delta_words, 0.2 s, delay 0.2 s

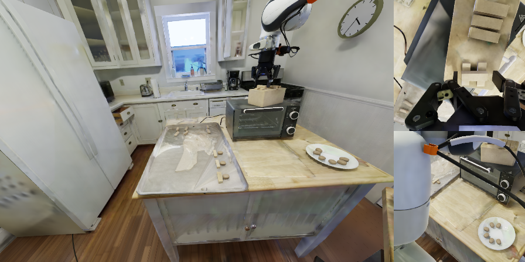R 354 116 713, 0 100 -1, 54 -1 -84, 66. Camera 428, -3 47 88, 100 7 0

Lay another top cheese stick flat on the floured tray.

R right 0 tipaway 0 open 1
